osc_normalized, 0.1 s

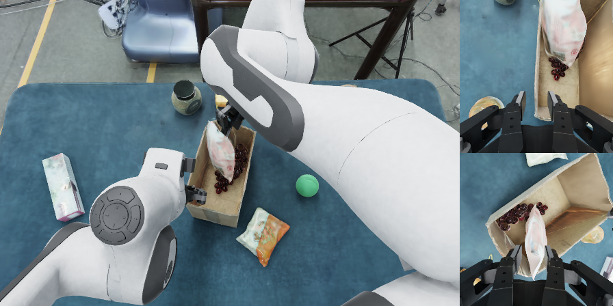R 595 -10 216, -24 23 -94, -67 67 33, 31. L 440 96 191, 37 -9 -92, -14 -99 3, 30. Camera 248 -17 867, 39 2 -92, 3 -100 0

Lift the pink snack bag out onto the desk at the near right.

[-0.002, 0.005, -0.015, 0.007, 0.000, -0.019, 0.37, 0.004, 0.001, -0.012, 0.000, 0.000, 0.000, 0.29]
